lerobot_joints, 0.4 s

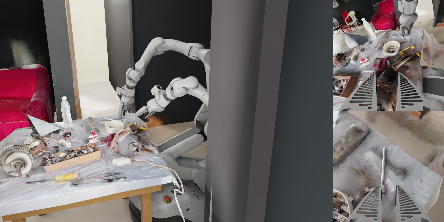R joints 24 -48 -132 -104 173 18 -63, 312 -311 37, 22 -26 -94, -77 -64 0, 39. L joints 73 54 3 -134 -13 53 -58, 267 108 182, 47 -61 -64, -88 -35 -31, 56. Base. Camera 629 1686 800, -29 -89 -34, -95 31 0
{"right_j1.pos": 23.7, "right_j2.pos": -47.8, "right_j3.pos": -132.4, "right_j4.pos": -103.6, "right_j5.pos": 173.1, "right_j6.pos": 18.2, "right_j7.pos": -63.0, "right_grip.pos": 32, "left_j1.pos": 73.5, "left_j2.pos": 53.8, "left_j3.pos": 3.2, "left_j4.pos": -134.3, "left_j5.pos": -13.0, "left_j6.pos": 52.6, "left_j7.pos": -57.6, "left_grip.pos": 46, "forward.pos": 0.0, "left.pos": 0.0, "turn_left.pos": 0.0}

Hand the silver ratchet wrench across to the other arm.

{"right_j1.pos": 23.7, "right_j2.pos": -47.8, "right_j3.pos": -132.4, "right_j4.pos": -103.6, "right_j5.pos": 173.1, "right_j6.pos": 18.1, "right_j7.pos": -63.0, "right_grip.pos": 32, "left_j1.pos": 73.5, "left_j2.pos": 53.8, "left_j3.pos": 3.2, "left_j4.pos": -134.3, "left_j5.pos": -13.0, "left_j6.pos": 52.6, "left_j7.pos": -57.7, "left_grip.pos": 47, "forward.pos": 19.7, "left.pos": 1.6, "turn_left.pos": 0.0}
